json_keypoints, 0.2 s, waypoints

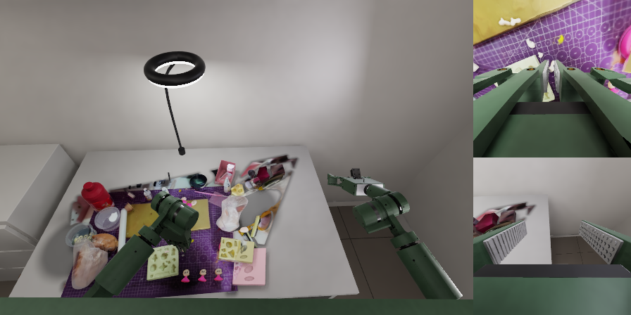R 671 -429 174, 75 -2 -66, -2 -100 2, 85. L 429 195 36, 1 0 -100, -18 -98 0, 9. Base. Camera 114 -2 905, 67 -1 -74, 0 -100 1
{"right": {"points": [581.5, -425.8, 253.3, 672.2, -376.2, 172.9, 670.3, -481.3, 174.7]}, "left": {"points": [428.0, 195.2, 156.2, 426.0, 181.1, 36.2, 431.2, 209.6, 36.3]}, "base": [0.0, 0.0, 0.000]}

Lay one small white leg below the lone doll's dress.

{"right": {"points": [581.5, -425.6, 253.4, 672.3, -376.0, 172.9, 670.4, -481.1, 174.7]}, "left": {"points": [404.9, 190.6, 156.2, 403.4, 179.4, 36.2, 406.4, 202.6, 36.3]}}
